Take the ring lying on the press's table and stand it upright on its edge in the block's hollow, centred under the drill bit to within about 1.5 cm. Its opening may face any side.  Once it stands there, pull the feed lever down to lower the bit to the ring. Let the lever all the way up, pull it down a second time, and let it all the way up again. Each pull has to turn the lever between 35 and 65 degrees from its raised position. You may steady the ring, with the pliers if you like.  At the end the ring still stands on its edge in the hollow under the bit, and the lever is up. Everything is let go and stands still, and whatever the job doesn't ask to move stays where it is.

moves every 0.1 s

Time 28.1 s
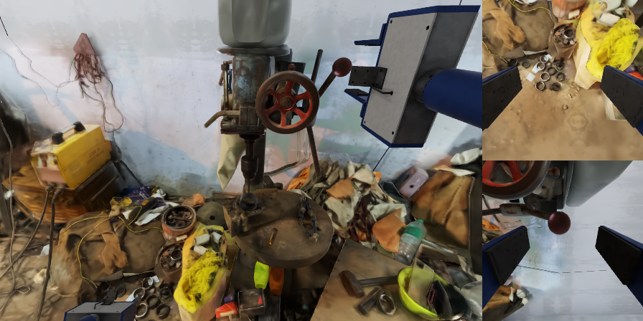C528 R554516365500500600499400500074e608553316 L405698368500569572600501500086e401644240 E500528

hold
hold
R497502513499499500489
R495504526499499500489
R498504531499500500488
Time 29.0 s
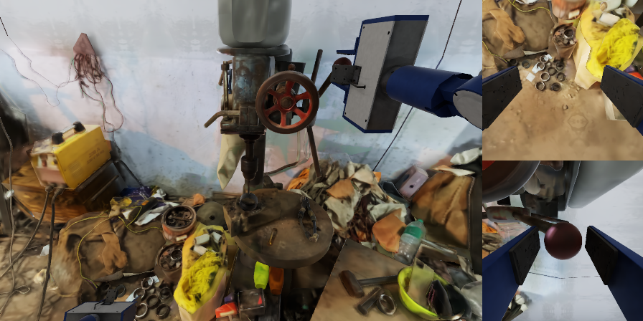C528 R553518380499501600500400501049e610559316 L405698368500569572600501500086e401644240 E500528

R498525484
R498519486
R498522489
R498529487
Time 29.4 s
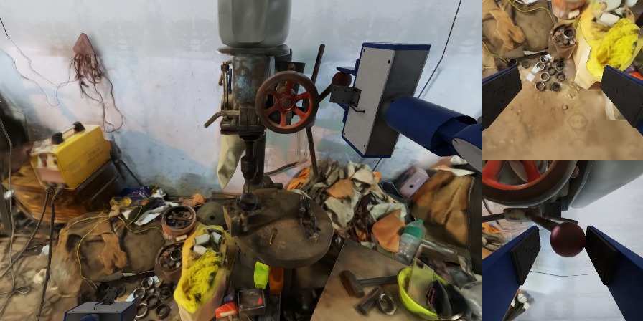C528 R552524375499499600500400499049e610563316 L405698368500569572600501500086e401644240 E500528

R498534485
R499525490
R500526494
R500532494
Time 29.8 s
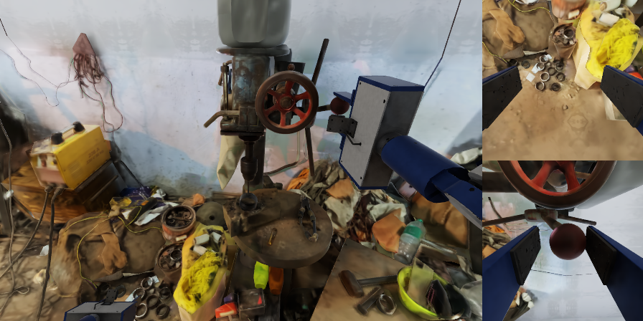C528 R551537370499499600500400499049e611570315 L405698368500569572600501500086e401644240 E500528

R500537494
R500525496
R500526499
R500533501
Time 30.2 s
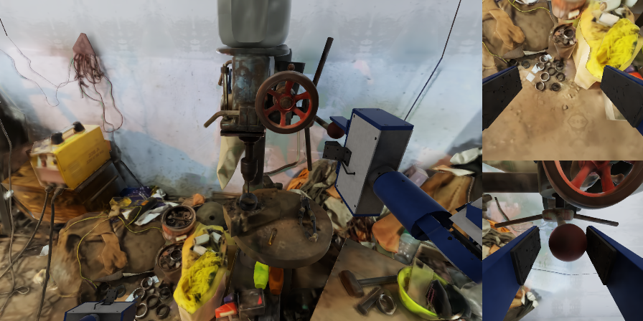C528 R551549368499499600500400499048e613578313 L405698368500569572600501500086e401644240 E500528

R501536502
R501526502e511511494
R501519503e509505496
R501504501
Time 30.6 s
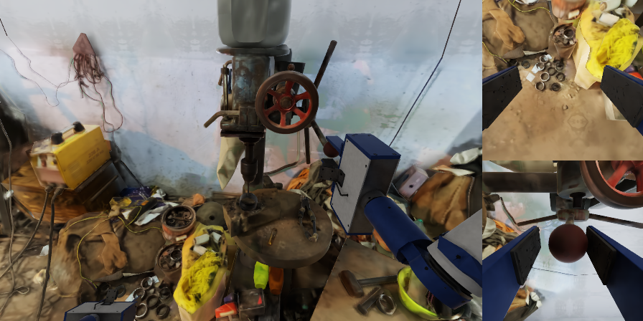C528 R551559369499500600499400500048e616582312 L405698368500569572600501500086e401644240 E500528

R500492498
R500470498
R500452498
R500444503
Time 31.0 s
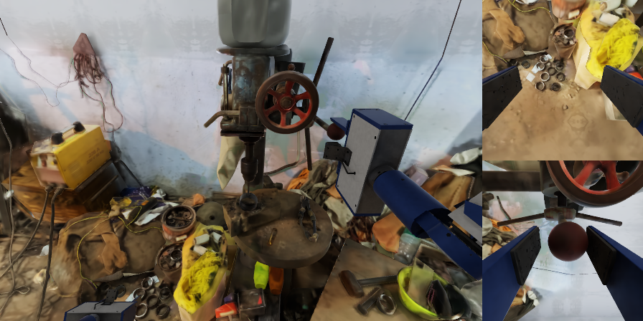C528 R552545369500501600499400501048e613574314 L405698368500569572600501500086e401644240 E500528

R501444509
R502446516
R502450521
R502461521
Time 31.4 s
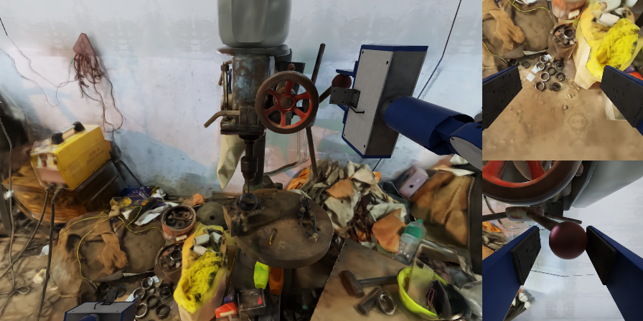C528 R553523376500500600500400500048e611561316 L405698368500569572600501500086e401644240 E500528

R502471518
R502484512
R501492507
R500496503
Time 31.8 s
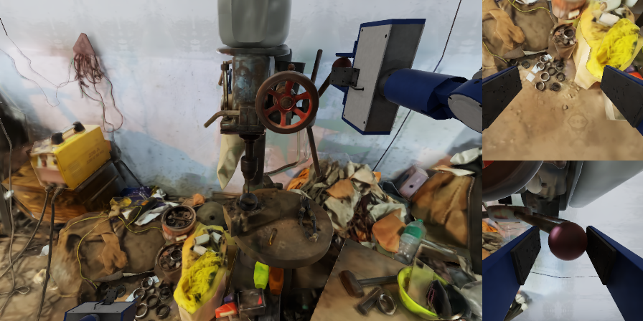C528 R553518381500501600499400501048e611558316 L405698368500569572600501500086e401644240 E500528

hold
hold
hold
R499512491
R498524482
